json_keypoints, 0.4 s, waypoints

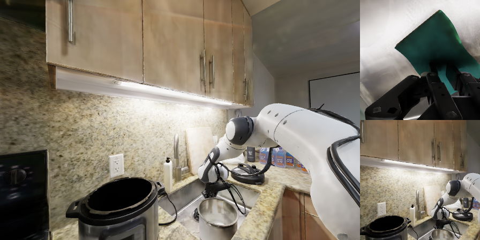R 595 -432 23, 13 -5 -99, 35 94 0, 16. Camera 110 327 588, 71 -71 1, -71 -71 -2
{"arm": {"points": [578.7, -425.8, 141.7, 588.5, -448.9, 23.0, 601.2, -414.8, 23.0]}}

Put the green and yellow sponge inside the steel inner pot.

{"arm": {"points": [576.5, -420.5, 154.7, 577.8, -460.8, 35.5, 598.4, -387.6, 35.2]}}
